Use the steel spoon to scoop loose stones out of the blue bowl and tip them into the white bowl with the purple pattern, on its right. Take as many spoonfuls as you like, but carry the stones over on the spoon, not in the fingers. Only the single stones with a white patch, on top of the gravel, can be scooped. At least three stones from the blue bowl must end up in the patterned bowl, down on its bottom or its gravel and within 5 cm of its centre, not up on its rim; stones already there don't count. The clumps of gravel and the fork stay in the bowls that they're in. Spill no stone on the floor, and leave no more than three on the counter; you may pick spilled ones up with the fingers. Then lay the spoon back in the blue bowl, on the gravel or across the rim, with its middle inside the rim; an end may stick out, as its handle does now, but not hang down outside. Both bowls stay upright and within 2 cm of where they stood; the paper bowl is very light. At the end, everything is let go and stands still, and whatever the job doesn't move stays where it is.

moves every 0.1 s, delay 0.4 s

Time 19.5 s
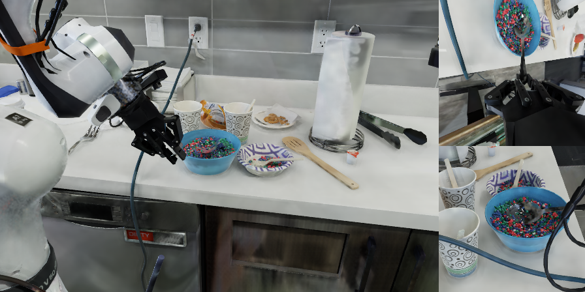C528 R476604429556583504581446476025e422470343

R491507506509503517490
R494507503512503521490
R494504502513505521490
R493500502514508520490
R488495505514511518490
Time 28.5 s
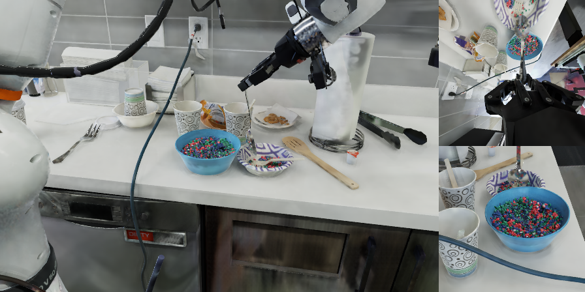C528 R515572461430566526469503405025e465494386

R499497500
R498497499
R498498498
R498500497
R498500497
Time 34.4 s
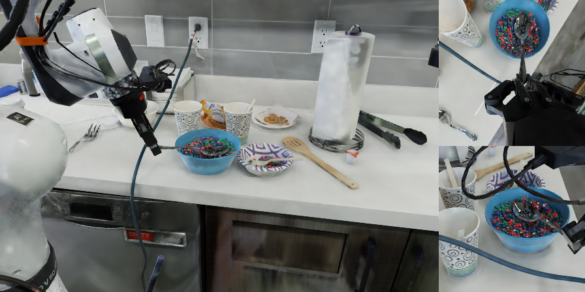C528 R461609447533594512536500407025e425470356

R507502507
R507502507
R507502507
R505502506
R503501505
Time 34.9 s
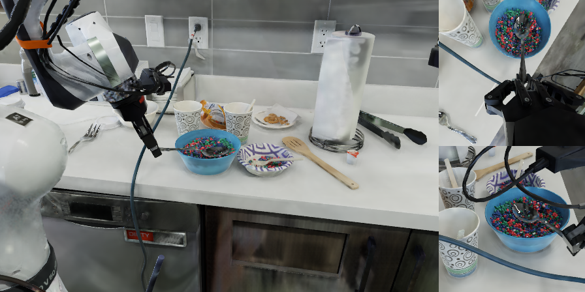C528 R461610447534593513536500407025e426470358

R501501503
hold
hold
R499500498
R499500498
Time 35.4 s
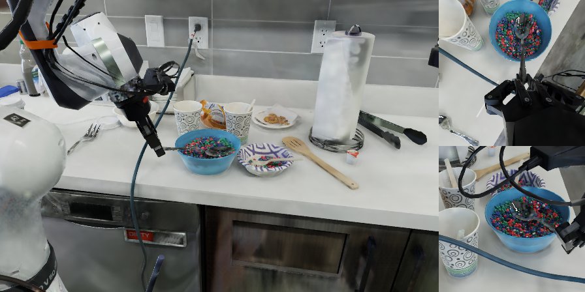C528 R463611449534593513534501406025e426471359

R499500498
R499500498
R499500498
R499500498
R499500498
R499500498
R499500498
R499500498
R499500498
R499500498
R499500498
R499500498
R499500498499500500519
R499500498499500500519
R499500498499500500519
R500498500500500500511
R501496503
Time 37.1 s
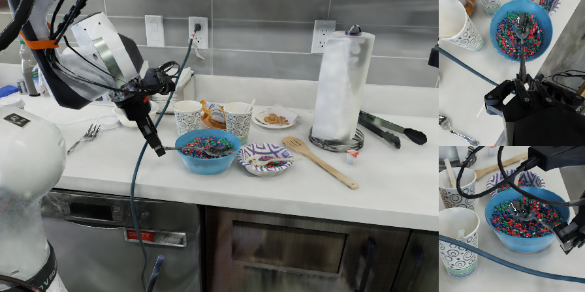C528 R463611449534593513534501406025e427471360

R502496504
R502496504
R501497503
R501498503
R501499502
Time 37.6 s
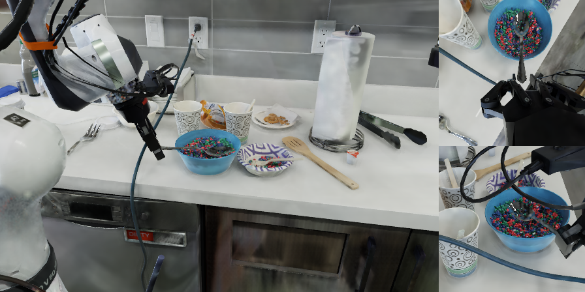C528 R462611448534593513534500406044e426471360

hold
hold
R498494499499500500513
R496486498499500500513
R493470496499499500540
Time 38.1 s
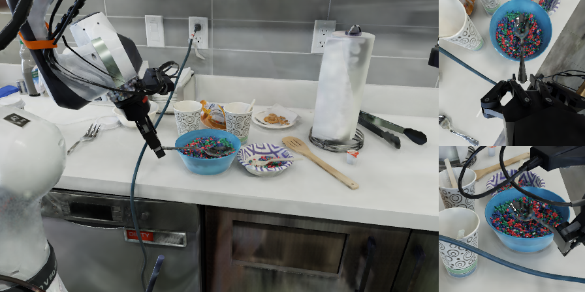C528 R462610449534593513534501406044e426471359

R490457494500499499532
R488449492500499499531
R488447490500499499521
R491463489500499499511
R496479490
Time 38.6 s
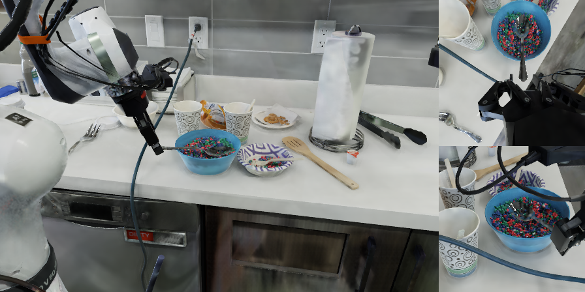C528 R460605450533594512534500406067e424470354

R500493491
R502502492
R502504493
R502503494
R502502496
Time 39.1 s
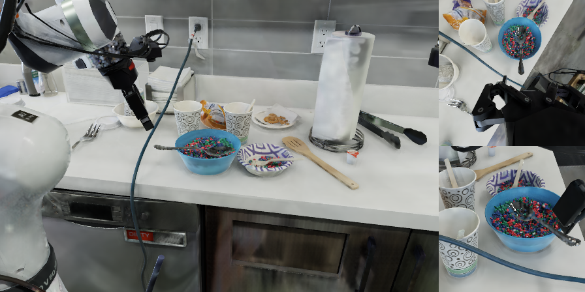C528 R457591449534593513534501406088e420470341

R501500498
hold
hold
hold
hold
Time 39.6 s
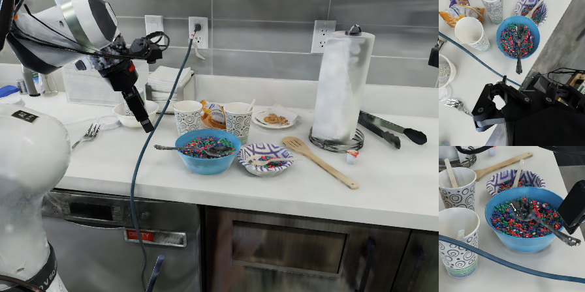C528 R457592447534593512535500406088e420470340

hold
hold
hold
hold
hold
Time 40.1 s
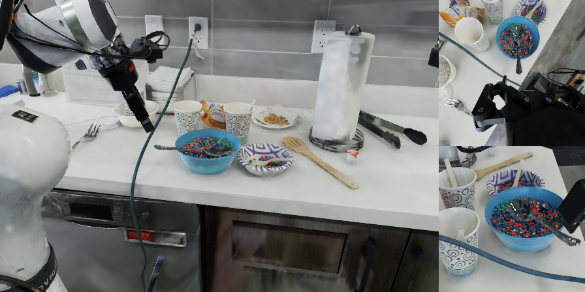C528 R457592447534593513535500406088e420470340

hold
hold
hold
hold
hold
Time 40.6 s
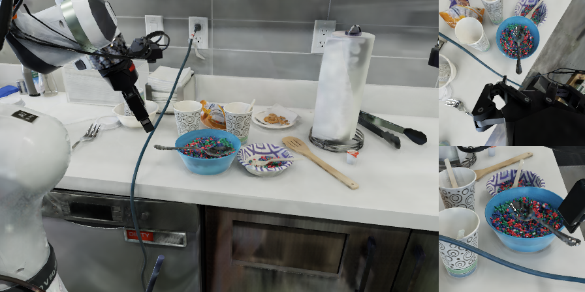C528 R457592447534593513535500406088e420470340

hold
hold
hold
hold
hold
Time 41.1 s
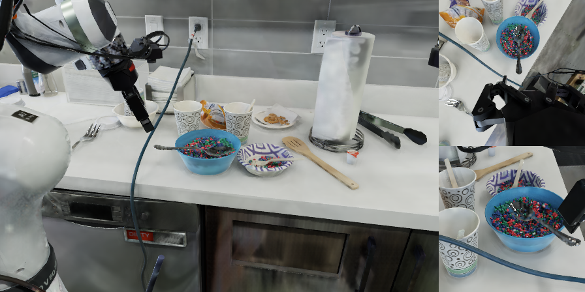C528 R457592447534593513535500406088e420470340

done
